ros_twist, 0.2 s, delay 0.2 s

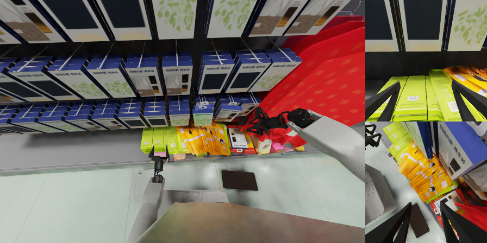R 492 -323 463, 29 52 -80, 85 -53 -4, 51. L 443 222 247, 99 1 14, 1 -100 0, 89. Base. Camera 160 60 1038, 54 0 -84, 0 -100 0

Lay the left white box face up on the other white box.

right_twist: {linear: {x: 0.068, y: 0.016, z: 0.049}, angular: {x: -0.18, y: -0.12, z: 0.44}}
right_gripper: {position: 0.051}
left_twist: {linear: {x: 0.000, y: 0.000, z: 0.000}, angular: {x: 0.00, y: 0.00, z: 0.00}}
left_gripper: {position: 0.089}
cmd_vel: {linear: {x: 0.000, y: 0.000}, angular: {z: 0.00}}
